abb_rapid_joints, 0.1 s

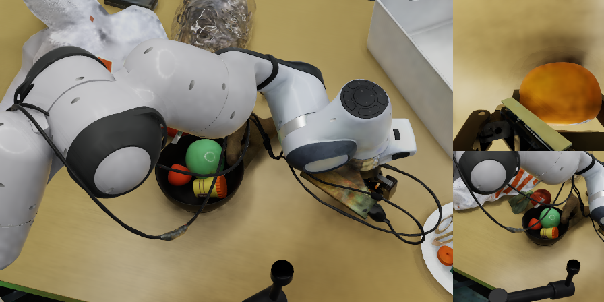R joints -30 35 -16 -101 24 147 -38, 521 -496 29, 22 -10 -97, 41 91 0, 71. Camera -236 -450 1124, 56 17 -81, 28 -96 0
MoveAbsJ [-30.2,34.6,-15.7,-100.6,23.9,147.0,-37.6], vmax, fine, tool0;
g_MoveTo 71.2;

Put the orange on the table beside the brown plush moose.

MoveAbsJ [-30.1,34.4,-15.7,-100.9,23.8,146.7,-37.5], vmax, fine, tool0;
g_MoveTo 36.8;
